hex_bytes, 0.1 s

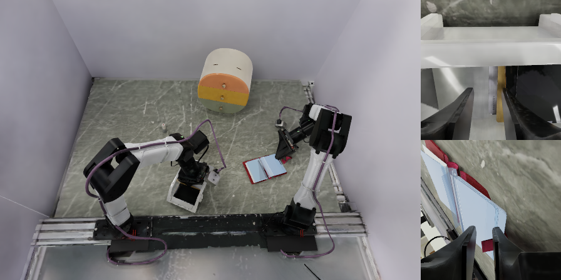R 333 917 476, -75 61 -27, 57 80 19, 18. L -34 910 348, 33 91 -23, -37 -10 -92, 25. Camera 938, 4 86 51, 100 -4 0

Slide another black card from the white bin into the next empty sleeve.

800800800800800800C9C800800800800800800B73
